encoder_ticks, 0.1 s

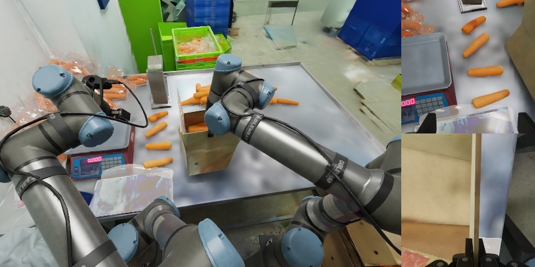R joints -40 -86 -94 -85 98 127, 383 4 343, -7 13 -99, -97 -22 4, 6. L joints -45 -53 -110 -86 72 41, 370 365 429, 48 1 -88, 0 -100 -1, 88. Camera -112 24 935, 64 3 -77, 3 -100 -1
1592,1070,977,1075,3164,3498,6,1534,1443,797,1073,2870,2518,88

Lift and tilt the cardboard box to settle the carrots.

1604,1091,939,1110,3154,3511,0,1534,1443,797,1073,2870,2518,88
